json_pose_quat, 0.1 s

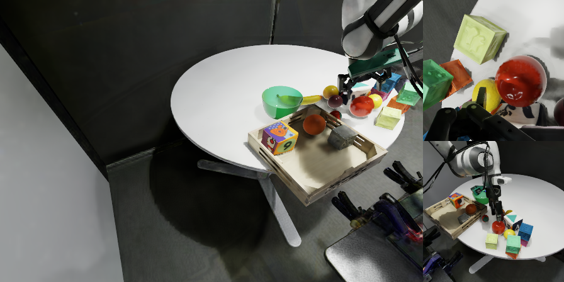R 513 -199 91, -23 -31 -92, 51 77 -38, 88. Camera 145 538 554, 66 -25 -71, -42 -90 -8
{"arm": {"position": [0.513, -0.199, 0.091], "rotation": [0.065, -0.281, -0.940, 0.184], "gripper": 0.088}}

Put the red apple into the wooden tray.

{"arm": {"position": [0.513, -0.209, 0.061], "rotation": [0.059, -0.288, -0.938, 0.181]}}
